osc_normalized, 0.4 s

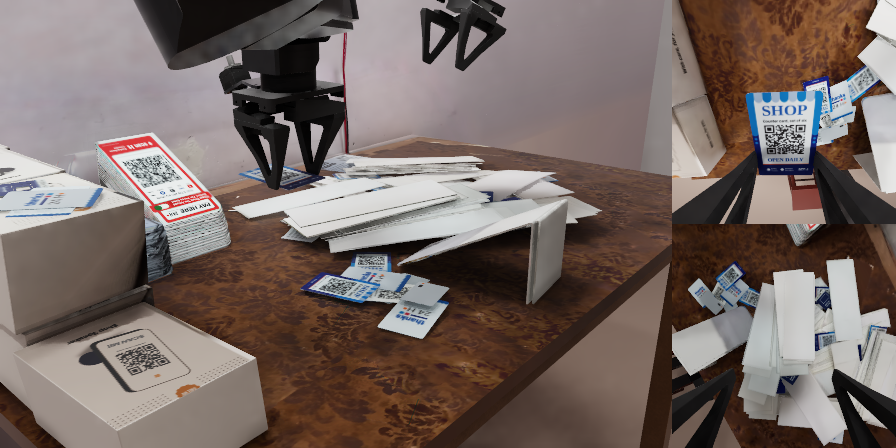R 426 -78 261, 17 37 -91, 91 -41 0, 99. L 349 283 174, 2 -4 -100, 1 -100 4, 53. Camera -189 734 358, 68 -65 -33, -69 -72 -1

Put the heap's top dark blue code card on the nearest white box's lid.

[0.000, 0.000, 0.000, 0.000, 0.000, 0.000, -1.00, 0.153, 0.609, 0.210, 0.021, -0.012, -0.117, 0.15]
